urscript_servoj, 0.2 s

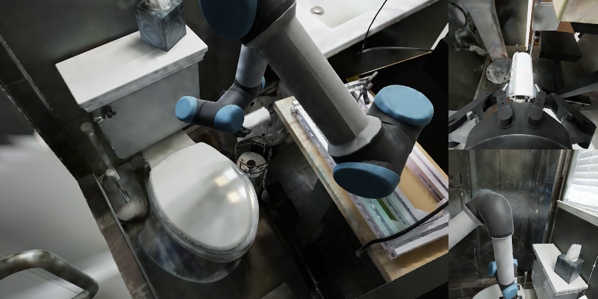R joints -167 -38 121 -150 -130 124, 397 69 248, -15 -69 -71, -98 21 0, 55. Camera -82 593 1162, 41 -37 -84, -67 -74 0
servoj([-2.9117, -0.6680, 2.1096, -2.6116, -2.2628, 2.1570])
rq_move(90)

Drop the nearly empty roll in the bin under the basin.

servoj([-2.9067, -0.6816, 2.1079, -2.5939, -2.2609, 2.1630])
rq_move(209)
